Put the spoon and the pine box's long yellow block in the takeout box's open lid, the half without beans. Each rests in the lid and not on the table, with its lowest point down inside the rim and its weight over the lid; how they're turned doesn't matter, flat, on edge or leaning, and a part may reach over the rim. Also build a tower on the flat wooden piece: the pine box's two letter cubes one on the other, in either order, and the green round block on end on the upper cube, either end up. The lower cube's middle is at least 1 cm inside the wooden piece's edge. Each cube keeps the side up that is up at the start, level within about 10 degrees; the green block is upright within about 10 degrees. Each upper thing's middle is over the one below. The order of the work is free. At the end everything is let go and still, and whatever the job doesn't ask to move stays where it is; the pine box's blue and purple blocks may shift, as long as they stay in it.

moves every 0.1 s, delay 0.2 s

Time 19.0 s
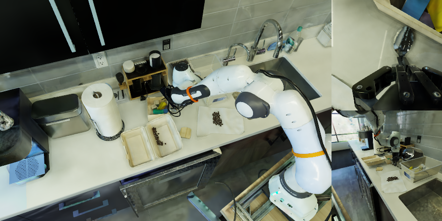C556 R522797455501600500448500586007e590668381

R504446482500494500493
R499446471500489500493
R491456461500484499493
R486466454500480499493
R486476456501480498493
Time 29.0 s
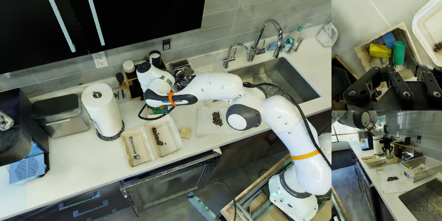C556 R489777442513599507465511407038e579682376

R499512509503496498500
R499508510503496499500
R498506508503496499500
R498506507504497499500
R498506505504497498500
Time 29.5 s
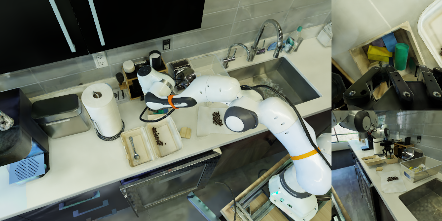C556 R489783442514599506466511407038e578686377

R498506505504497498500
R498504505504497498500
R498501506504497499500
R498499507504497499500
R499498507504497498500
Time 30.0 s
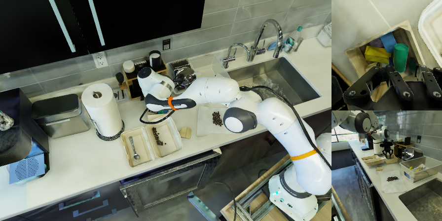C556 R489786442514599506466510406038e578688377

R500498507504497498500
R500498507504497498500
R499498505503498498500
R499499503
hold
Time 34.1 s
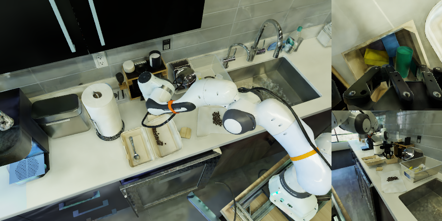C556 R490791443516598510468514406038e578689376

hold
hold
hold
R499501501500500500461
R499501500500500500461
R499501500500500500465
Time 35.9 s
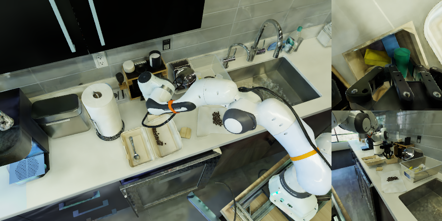C556 R490790442516598510468515406029e578687376

R504437486
R512446485500506500490
R520459484501512501490
R529476484502519502490
R534488486503522504490
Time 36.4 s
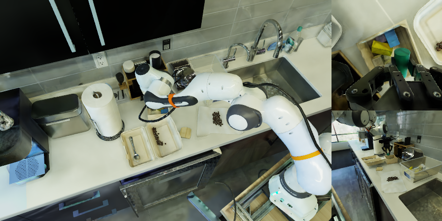C556 R488773442513598512466516407029e579678375

R539495488503524505490
R542497488503525505490
R543496487503526506490
R542495486503527506490
R542494485503527507490
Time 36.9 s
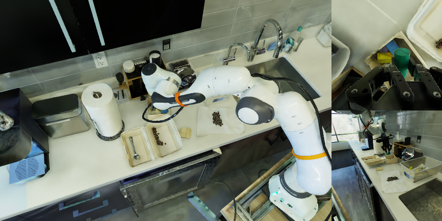C556 R496771440512598515442519421029e585664373

R541494485503526507490
R541495486504526507490
R540496486504526507490
R538497486504527507490
R537498486504527507490
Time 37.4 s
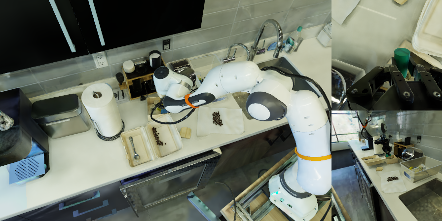C556 R506771439510598517421518442029e590654370

R535499486504526507490
R534500487505526507490
R533502488505526506490
R533503489505526506490
R532504490505526506490
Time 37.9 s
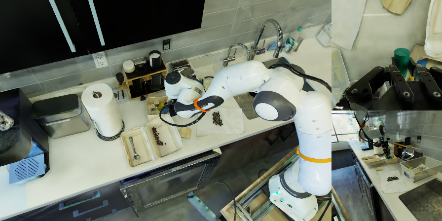C556 R518775437508597521404513474029e593646366

R531504491506526507490
R531505492506526507490
R531504492506526506490
R529507492506524506490
R526510493506522506490
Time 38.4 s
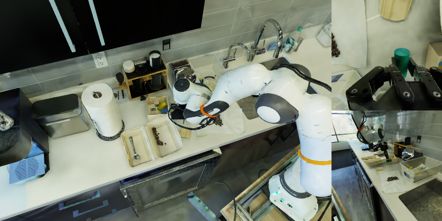C556 R527779435508597524400507504029e594644363

R519514494504515504490
R512516496503509503490
R506516499502504501490
R503516501
R502513502
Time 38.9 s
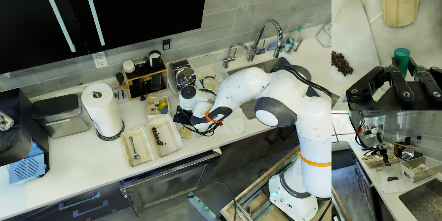C556 R535786432509596527404501529029e592644360

R500510503
R499508504
R499507505
R498507506
R498507506
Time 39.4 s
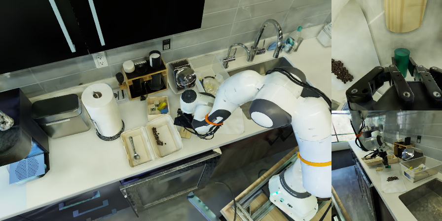C556 R536791431509596527404501530029e590646361

R497504507
R497502507
R497499507
R497498506
R498497506
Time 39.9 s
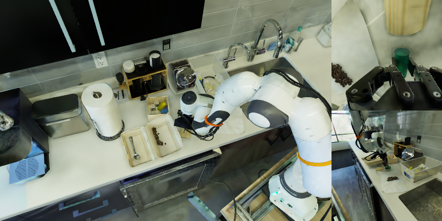C556 R536794431509596527404501530029e589648362

R498497506
R498498505
R498499503
hold
hold
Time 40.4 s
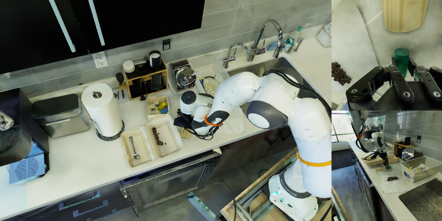C556 R536793433509595528405500530029e588648361

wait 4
R500502500
R499505501
R500505501500500500517
R500504501500500500517
R500502501500501500517
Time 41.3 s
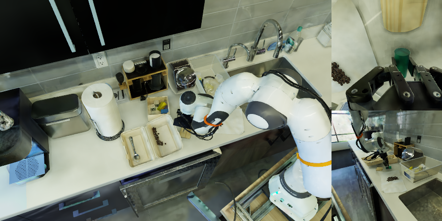C556 R535794433509595529405500530029e588649361

R500501501500501501509
hold
hold
hold
hold
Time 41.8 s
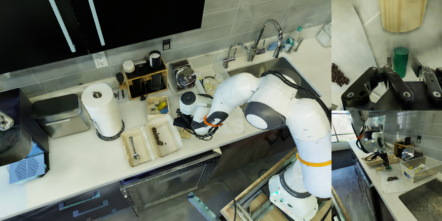C556 R535795433509595529405500530046e587649361

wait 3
R500488495
R500475490
R496467489499496499500
R495460487499492498500
R493463489498484496500
R492468492497478494500
R491474496497474493500
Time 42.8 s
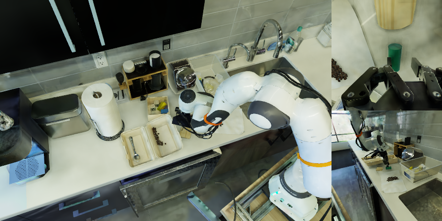C556 R532789433507595530404498527045e589647360

R490478500497473493500
R488479504497472493500
R486479506498471493500
R484480507498471493500
R484480506498471493500
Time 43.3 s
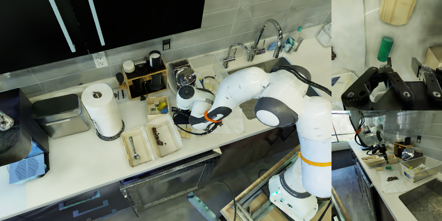C556 R526781433503595530400503497045e593643360

R483481506498471493500
R483482507498471493500
R482484507498471493500
R482486508498471493500
R480489508498471493500
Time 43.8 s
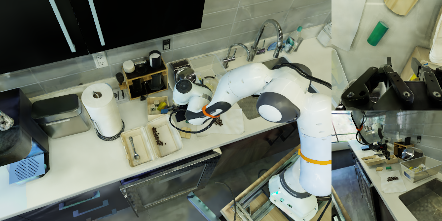C556 R519776436498596529407509464045e595643364

R479492509498471493500
R478495509498471493500
R477498509498471493500
R476499510498471493500
R475500510498472494500
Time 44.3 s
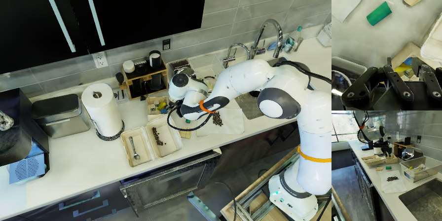C556 R512772438494596527426513434045e596645367

R474501510498472494500
R474501511497471494500
R473501511497471494500
R473501511497471494500
R473501511497472494500
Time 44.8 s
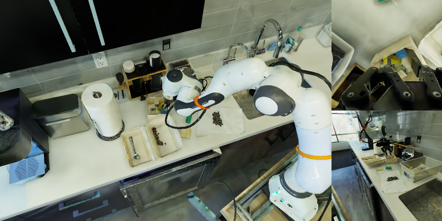C556 R503772441492597523453517413045e595650372

R472502510497472494500
R472502510497471494500
R472502510497471495500
R472502511497471495500
R473501511497472495500
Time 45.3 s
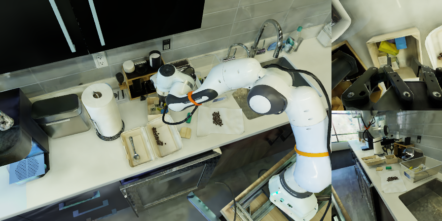C556 R494771445491598519486517402045e593658377

R474503511497472495500
R475505511497472495500
R477514511497477496500
R479522511498482497500
R484529510499489498500
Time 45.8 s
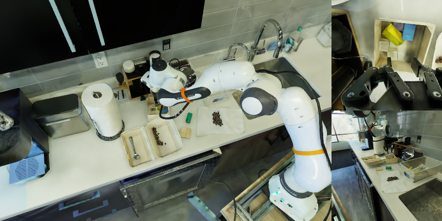C556 R486772447491599514520515403045e589668381

R488531508499493499500
R491528505499496499500
R493518504500497499500
R494512504500497499500
R494509503501497499500
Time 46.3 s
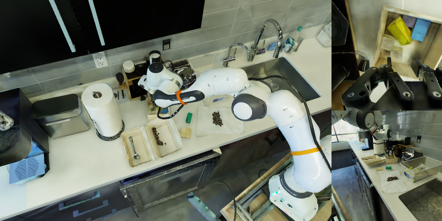C556 R482782450491599511530513406045e585680383

R495508502501497499500
R497506502500497498500
R497507502
R498507502
R498508502
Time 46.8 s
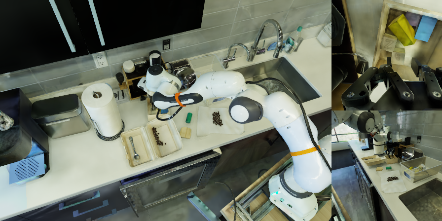C556 R481786451491599511531513406045e584685383

R499509501
R499506501
R499503501
hold
hold
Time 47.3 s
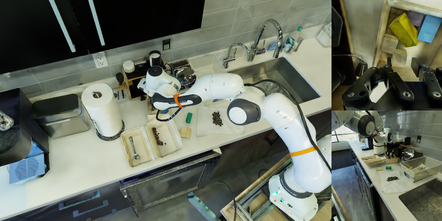C556 R481789451491599510531513406045e583689383

hold
hold
hold
hold
hold
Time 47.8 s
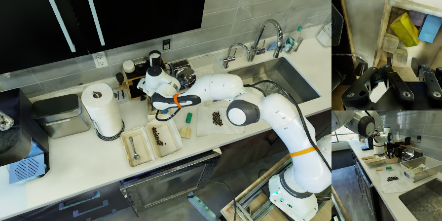C556 R480789451491599510532513406045e583690383

hold
hold
hold
hold
hold
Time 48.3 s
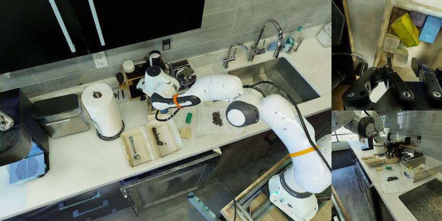C556 R480789451492599511533513407045e582690382

R500502499
R499504499500500501500
R499506499
R499507500
R498508500
R497508501
R497508502
R496508502
R496505502
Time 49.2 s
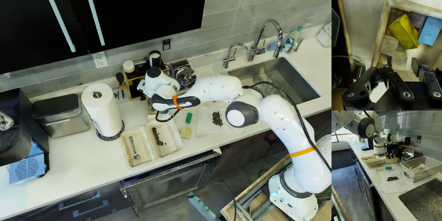C556 R481792451493599510533512406045e582692382

R496503502
R495501502
R495500502
R496500501
R496501501
R497501501
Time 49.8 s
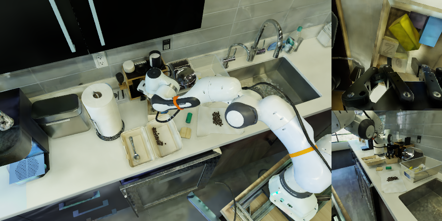C556 R481793451493599510533512406045e582693382

R498502500
hold
hold
hold
hold
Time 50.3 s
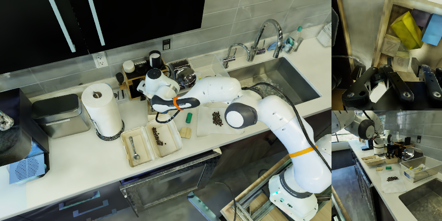C556 R480793451492599511533513407045e582693382

hold
R501499499500500500460
R501499499500500500460
R501499499500500500460
R501499499500500500468
R502500499500500500469
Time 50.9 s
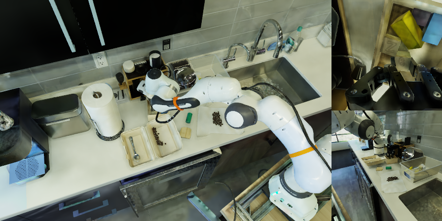C556 R480793452491599511533514407031e582693382

R502500499500500500469
R502500499
R502500498
R502500498
R502500499
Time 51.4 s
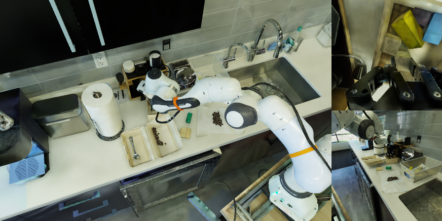C556 R480793452491599512533514407031e582693382

R503493495
R503487493
R504473492
R506459493
R510444493
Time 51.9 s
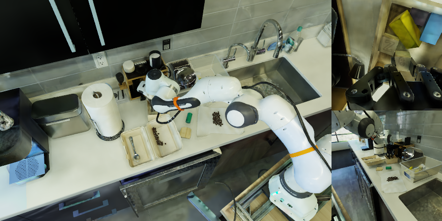C556 R480793450491599511534514407031e583690382

R513435491
R522442483498504500490
R530453474497506499490
R533466470496507499490
R536479466496508499490
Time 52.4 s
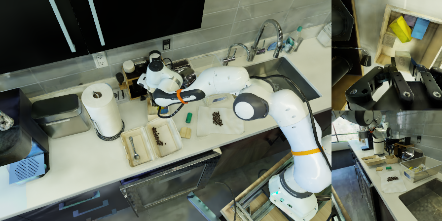C556 R483775449491599512533515407031e587675382

R537487463497510500490
R538492461497511501490
R529493468498508501490
R529492468497508501490
R529490468497508501490
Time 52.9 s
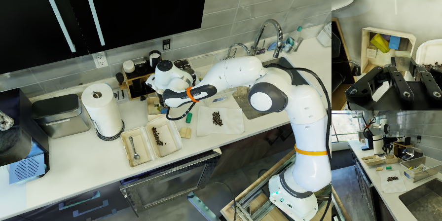C556 R497771439494599509522510403031e595657379

R530489466497510502490
R521488472499507502490
R522488471499507502490
R522488469498508502490
R525488466498509502490
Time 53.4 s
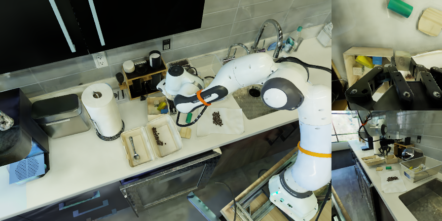C556 R510772429496600505511506401031e602647375

R517488473499507502490
R518489472499507502490
R519490471498508502490
R522492468498510502490
R513491475499507502490
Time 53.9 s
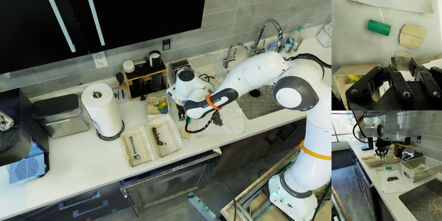C556 R522772420497600502500502400031e607639370

R506503481500504502490
R499514486500502503490
R494521489500501503490
R490525495
R484525500501499503490
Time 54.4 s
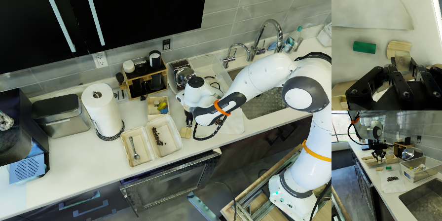C556 R532776411498600499490499401031e610635367

R479522504502498502490
R477519505503497502490
R475514504503497502490
R474511505503497502490
R474508505503497502490
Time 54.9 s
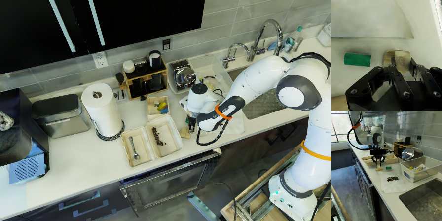C556 R536786409497600498488498401031e609638370

R474507506503497502490
R474508507503497501490
R474508507502497501490
R473506507502497502490
R473504507502497502490
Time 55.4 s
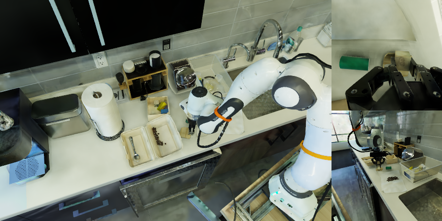C556 R536790409497600498488498401031e607640371

R473501507503496502490
R474500507503496502490
R474499507503496502490
R474499507503497501490
R476499506502498501490
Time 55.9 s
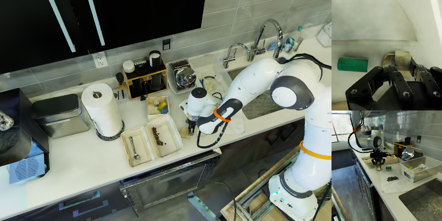C556 R535791409496600498488498401031e606641372

R481498506
R490498505
R497498504
R502498502
R503498500
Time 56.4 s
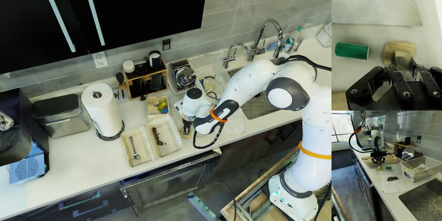C556 R529791410495600500490500400031e604643373

R504498499
R503499499
R503498499
R502498499
R502498499
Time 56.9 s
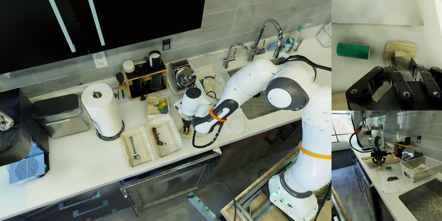C556 R529791411496600500490500400030e603644373

R502498499
R502498499
R502498498
R501498498
R501498498
R501498498
R501499499
hold
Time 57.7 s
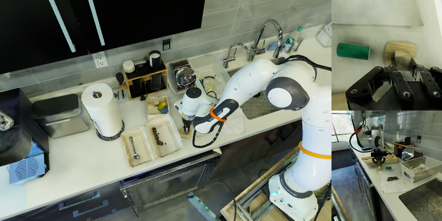C556 R529791410496600500490500400030e604644373

hold
hold
hold
R499500502505500500490
R498500502510500500490
R498503502510500500490
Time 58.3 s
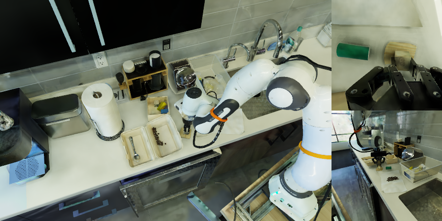C556 R529791410496600500490500400030e604643373

R497505499507500500490
R496504499504500501514
R496502502502500501512
R497502504502500501512
R497501503502500501506
